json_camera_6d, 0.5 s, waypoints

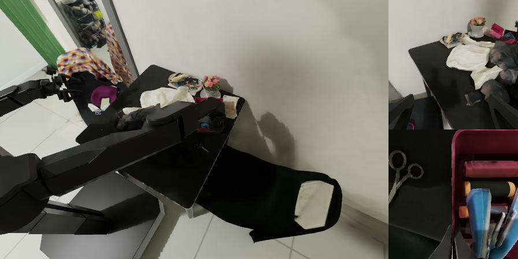R 94 1 876, -8 48 88, 3 -88 48, 2. L -571 -213 835, 85 -20 48, 45 75 -49, 92. Camera 805, 0 -52 -85
{"right": {"position": [0.094, 0.001, 0.876], "rotation": [-0.997, -0.060, -0.053, 0.028, -0.878, 0.478], "gripper": 0.002}, "left": {"position": [-0.571, -0.213, 0.835], "rotation": [0.263, -0.630, -0.731, 0.449, 0.750, -0.485], "gripper": 0.092}}

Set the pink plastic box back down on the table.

{"right": {"position": [0.086, 0.012, 0.890], "rotation": [-0.997, -0.054, -0.060, 0.017, -0.867, 0.498], "gripper": 0.000}, "left": {"position": [-0.606, -0.228, 0.842], "rotation": [0.278, -0.640, -0.716, 0.499, 0.733, -0.461], "gripper": 0.093}}
